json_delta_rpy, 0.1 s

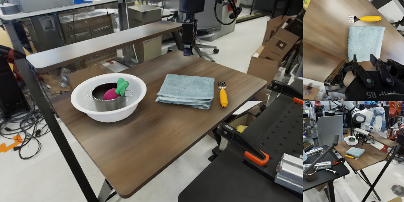R 601 -28 123, -13 14 -98, -54 82 19, 46. Camera 206 452 368, 63 -51 -58, -65 -76 -3

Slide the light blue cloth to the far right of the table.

{"arm": {"position": {"x": -0.9, "y": -2.1, "z": -1.0}, "rotation": {"roll": 0.1, "pitch": 0.1, "yaw": -0.2}}}
